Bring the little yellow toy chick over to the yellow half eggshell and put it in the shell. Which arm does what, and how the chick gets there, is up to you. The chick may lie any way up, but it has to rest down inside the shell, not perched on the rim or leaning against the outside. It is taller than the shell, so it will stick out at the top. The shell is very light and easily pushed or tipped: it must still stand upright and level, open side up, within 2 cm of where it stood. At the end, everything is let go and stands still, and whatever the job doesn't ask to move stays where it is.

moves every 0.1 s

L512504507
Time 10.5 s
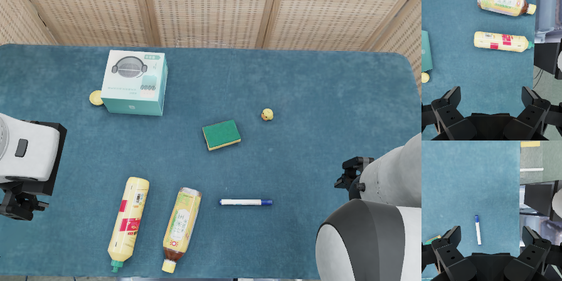C570 R559639265500600497492497400085e549552150 L433636279500600502493502400085e425553160

L524508515
L536512522500500500493
L545517527498499500493
L549520530497499499493
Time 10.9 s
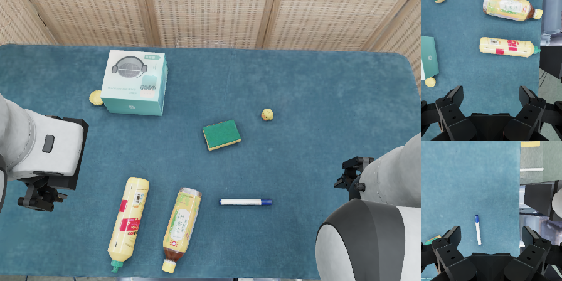C570 R559639265500600497492497400085e549552150 L440637283498600505492505400078e425552163

L539517526496499499500
L538517527497499498500
L539517528497498498500
L543517529498498498500
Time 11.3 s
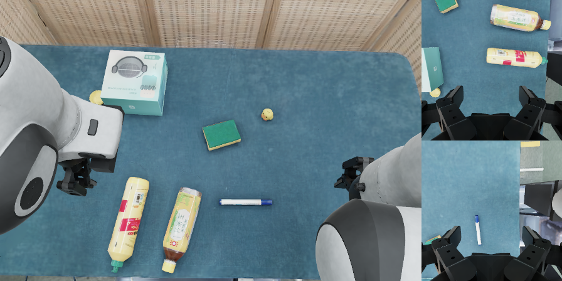C570 R559639265500600497492497400085e549552150 L451641290498600504492504400078e427548174

L537515523497498498500
L539516524497498498492
L541517525497498498492
L544519528498498498493
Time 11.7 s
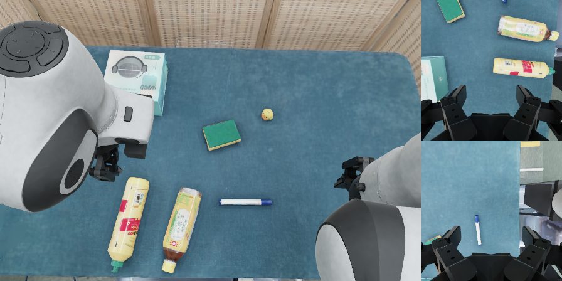C570 R559639265500600497492497400085e549552150 L460644296498600504492504400070e429546184

L539517524498498498500
L540518524497498498500
L541519525497498499500
L544519528498498499500
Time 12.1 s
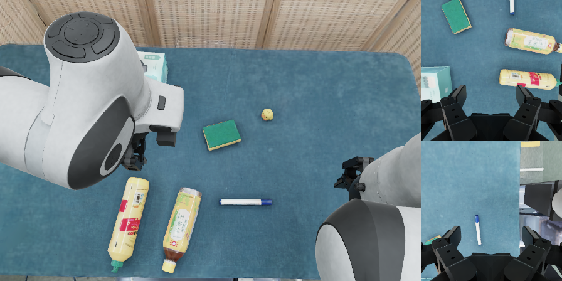C570 R559639265500600497492497400085e549552150 L471648301499600503492503400070e432545194

L537517524
L537519525498499499492
L537520527498499500492
L540521529498499500493
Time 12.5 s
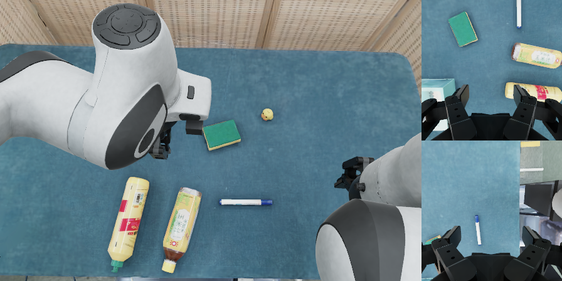C570 R559639265500600497492497400085e549552150 L481651307501600502493502400063e434546204

L534519526
L535521527
L536522528
L539523530
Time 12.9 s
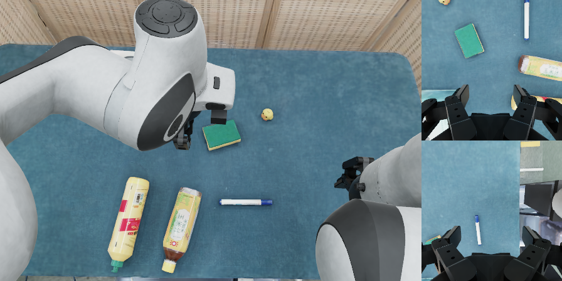C570 R559639265500600497492497400085e549552150 L493656314501600501493501400063e438548216

L533520526
L535521527500499502493
L536522528500499502493
L540523530500499501494
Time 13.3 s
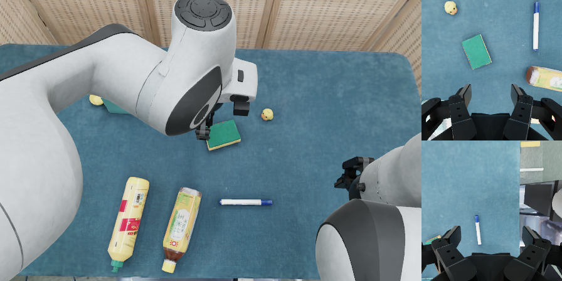C570 R559639265500600497492497400085e549552150 L501660319501600501493501400056e441551224

L534521525
L535523526
L536525527
L539526529
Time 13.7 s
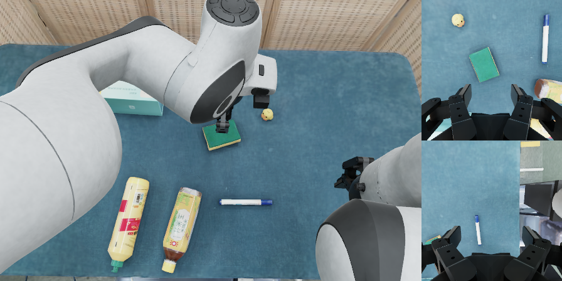C570 R559639265500600497492497400085e549552150 L511664324501600501493501400056e445557233

L533522525
L534524525
L534526526
L536527528499499502500
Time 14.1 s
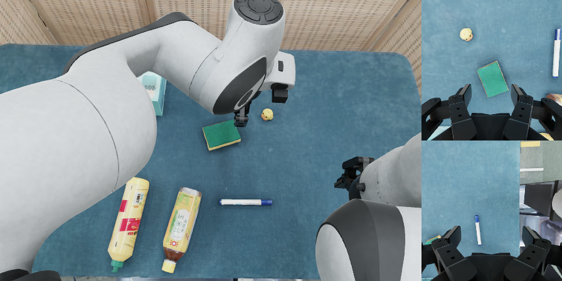C570 R559639265500600497492497400085e549552150 L521670330502600502493502400056e450563242

L529524524498499503500
L529527524498499503500
L530529526498499503500
L532531528499499503500
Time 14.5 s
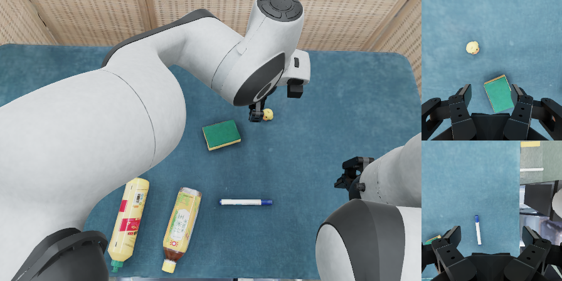C570 R559639265500600497492497400085e549552150 L530676335503600500493501400056e456572249

L527527524499499503500
L527531523500499503500
L526534522500499504500
L524534522500499504500
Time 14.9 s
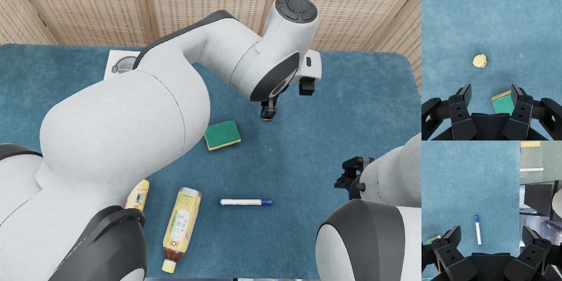C570 R559639265500600497492497400085e549552150 L539683340503600500493500400056e462582254

L523533521500499504500
L516525517500499503500
L510523514500499503500
L506521511500498503500
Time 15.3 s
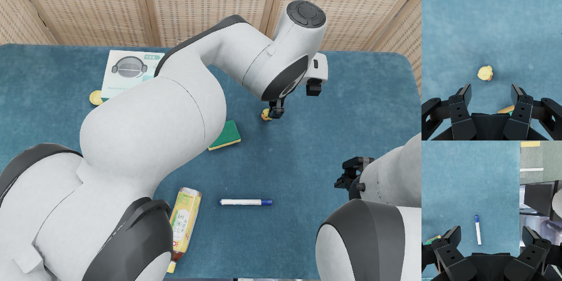C570 R559639265500600497492497400085e549552150 L544690343503600500493500400056e466591258

L503519509500498503500
L502518508500499503500
L502517506500499503500
L502517506500499503500
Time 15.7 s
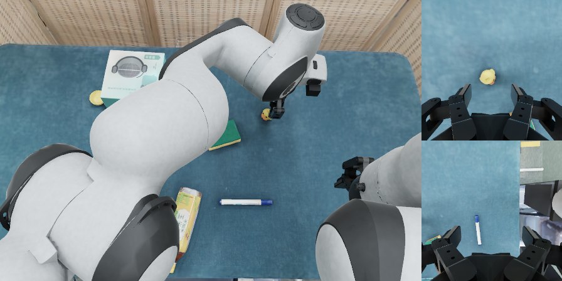C570 R559639265500600497492497400085e549552150 L545693345503600499494499400056e468595259

L502516505500499504500
L502516505500499504500
L502515505501499504500
L501512505501499503500
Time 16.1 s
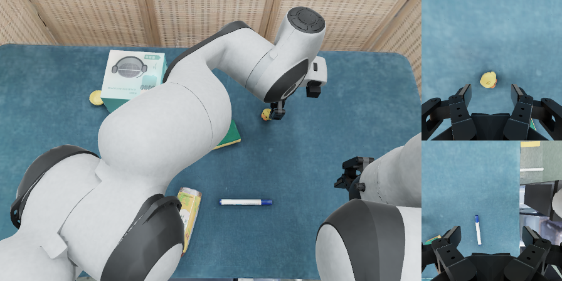C570 R559639265500600497492497400085e549552150 L546696345502600499494499400056e469598260

L500510504501499503500
L499508504501499503500
L498507504501499503500
L498506504501499503500
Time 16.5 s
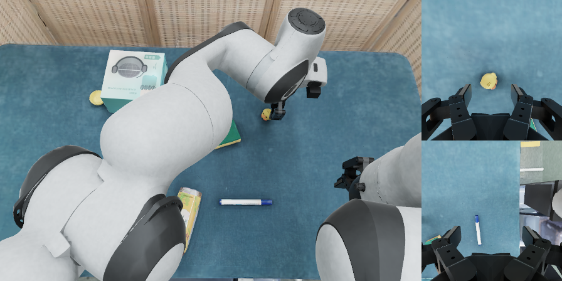C570 R559639265500600497492497400085e549552150 L546696345502600499494499400056e469598260

L498507503501499503500
L499506502
L500505501
L500503501
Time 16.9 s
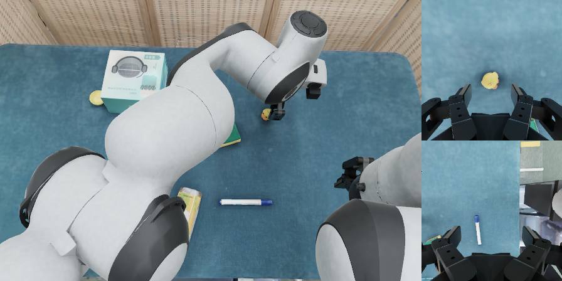C570 R559639265500600497492497400085e549552150 L546698346500600500495500400056e470600260

hold
hold
L499498500
L499498499
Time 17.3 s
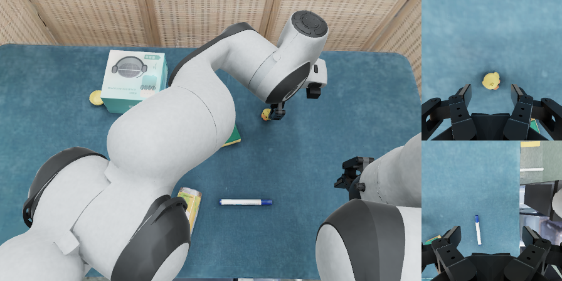C570 R559639265500600497492497400085e549552150 L546698347500600500495500400056e470601260

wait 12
L499507499
L498514500
L499515500
L499518502
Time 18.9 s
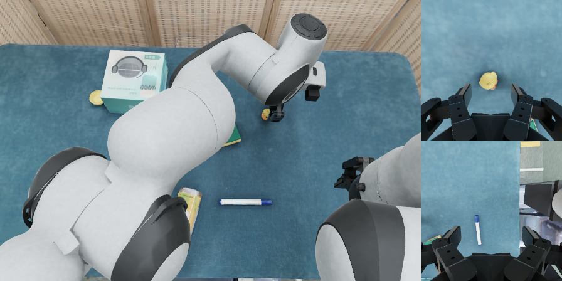C570 R559639265500600497492497400085e549552150 L545700345499600499495499400056e470601260

L500519505
L501520507
L503520508
L504517508
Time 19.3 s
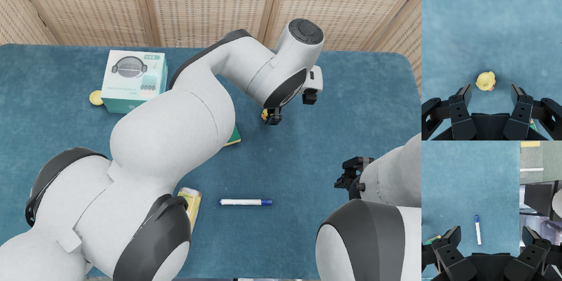C570 R559639265500600497492497400085e549552150 L545704344498600498495498400056e470602260

L504516509
L504515509
L504515509
L505514510
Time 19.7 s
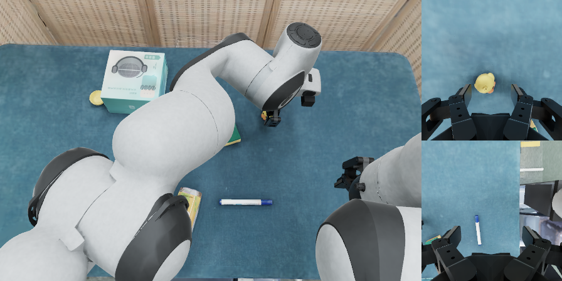C570 R559639265500600497492497400085e549552150 L544706344498600498495498400056e471603261

L505512509
L505510510
L505508510502500498500
L505508510502501498500
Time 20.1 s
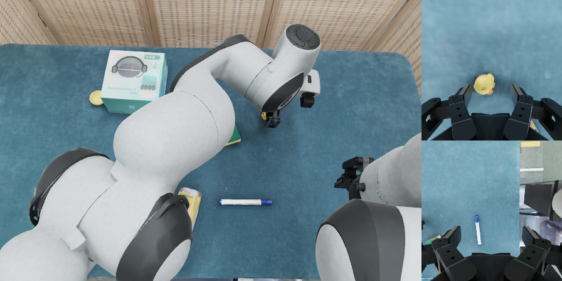C570 R559639265500600497492497400085e549552150 L544707344498600498495497400056e471604261

L505507510502500498500
L505507510
L504505508
L503503506
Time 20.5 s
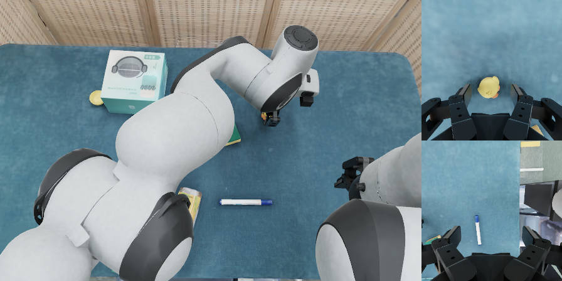C570 R559639265500600497492497400085e549552150 L545709346500600499495499400056e471606261

L502501503
L502499501
L501498499
L501498498
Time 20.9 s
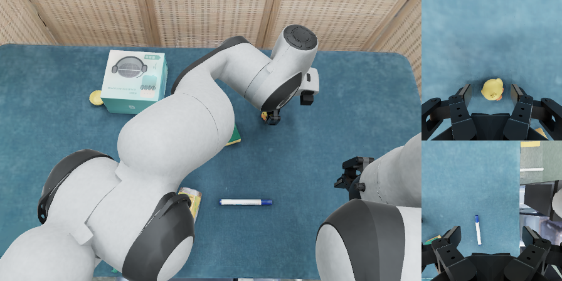C570 R559639265500600497492497400085e549552150 L546709347500600500495500400056e471607262

L500499498
L499499498
L498499498
L497499499
L497499499
L498499498
L498499498
L499499498
L499499498
L499499498
L499499498
L499499498
L499499498
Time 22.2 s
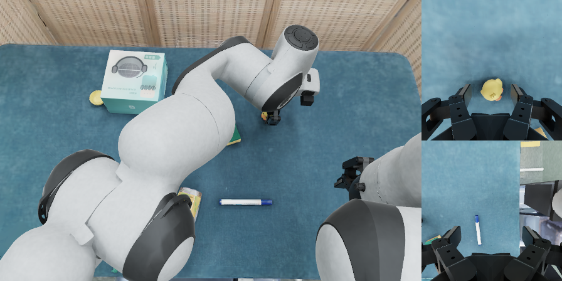C570 R559639265500600497492497400085e549552150 L546709347500600499495499400056e471607262

L499499498500500500460
L499499498500500500460
L499499499500500500460
L499499498500500500460
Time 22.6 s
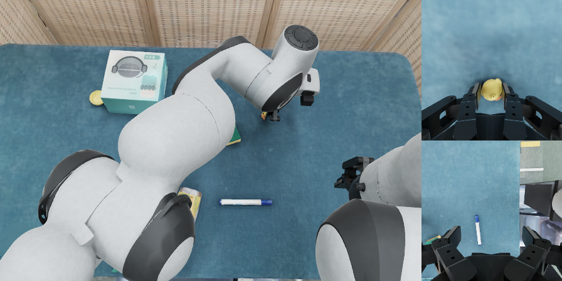C570 R559639265500600497492497400085e549552150 L546709347500600499495499400029e471607262

L499499498500500500471
L499499499500500500471
L499499499500500500471
hold
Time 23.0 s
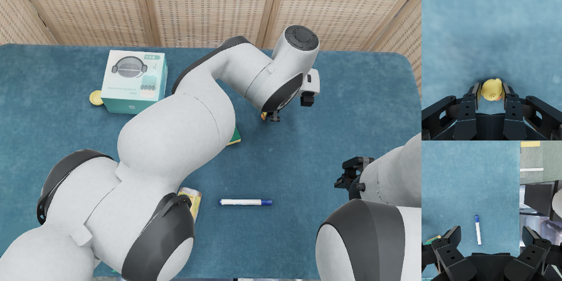C570 R559639265500600497492497400085e549552150 L546709346500600499494499400029e471607261

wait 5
L501501501
L501501501
L501501501
L501501501
L501501501
L501501501
hold
hold
L500489501
L498477501
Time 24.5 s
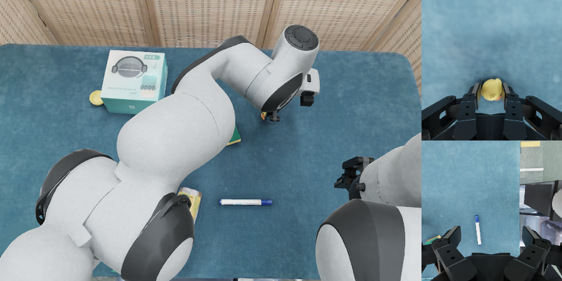C570 R559639265500600497492497400085e549552150 L546708347500600500494500400029e470604261

L489459501
L479443500
L460438498
L444438495497501501490
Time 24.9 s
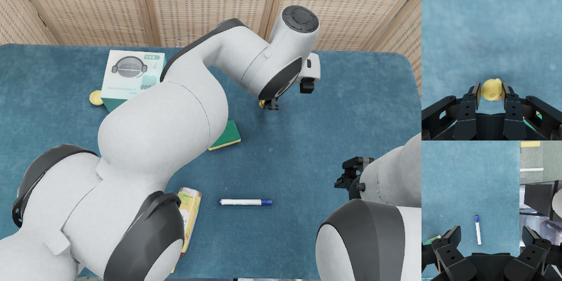C570 R559639265500600497492497400085e549552150 L541695351500600503495503400029e467597260

L439451491496501501490
L441465487495501500490
L447476485495501500490
L464486484496501499490
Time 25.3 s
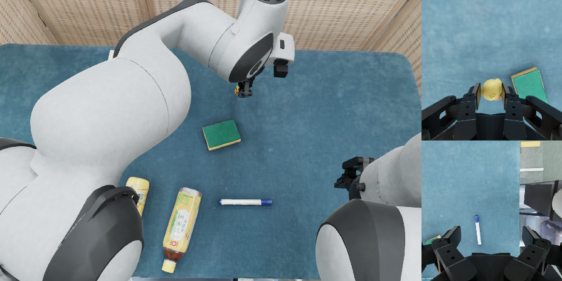C570 R559639265500600497492497400085e549552150 L522683352498600502495502400029e458583258

L468490487497501498490
L469490489498501498490
L464489492498501498490
L469490493498501498490
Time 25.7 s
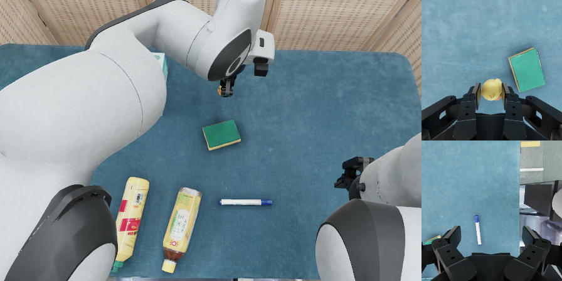C570 R559639265500600497492497400085e549552150 L511681352497600501495501400029e452577256

L466490495498501497490
L464491495498501497490
L460491496499501497490
L468492495
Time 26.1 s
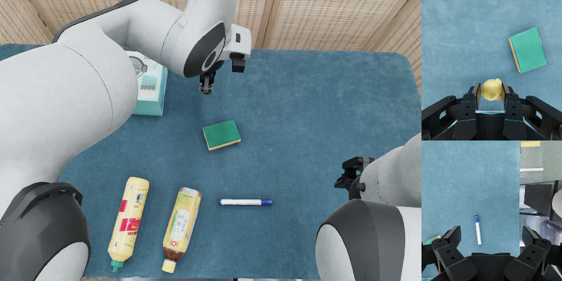C570 R559639265500600497492497400085e549552150 L499680353498600501494500400029e447573254

L466493495
L465493495
L461494496
L468495497
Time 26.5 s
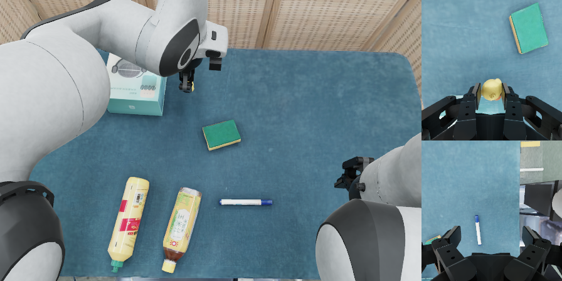C570 R559639265500600497492497400085e549552150 L486679353498600501494500400029e442570252

L466495497
L465495498
L461495498
L469495498
